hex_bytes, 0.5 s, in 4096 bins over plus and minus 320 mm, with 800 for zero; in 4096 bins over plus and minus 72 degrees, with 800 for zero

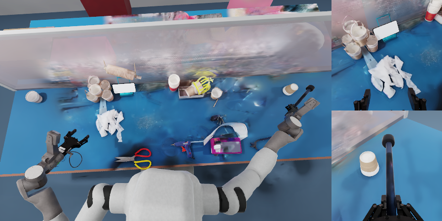R 777 1007 312, 60 55 58, 69 0 -72, 17. L -462 865 127, 31 60 74, 92 1 -39, 70. Camera 1119, -2 96 28, 100 2 0

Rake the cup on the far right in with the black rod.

7D67F589887580F7B8FFF800800800800800800000
